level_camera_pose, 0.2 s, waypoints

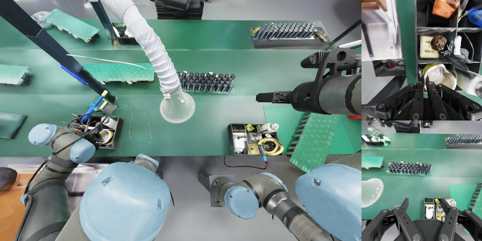R 318 358 214, -1 87 50, 100 0 2, 88. L -465 702 106, 0 100 7, 5 -7 100, 7. Camera 789, 1 94 33, 100 -1 0
R580589303499587550600500502088 L384676276500600507505493600007

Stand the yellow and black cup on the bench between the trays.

L384674276500600507505493600006
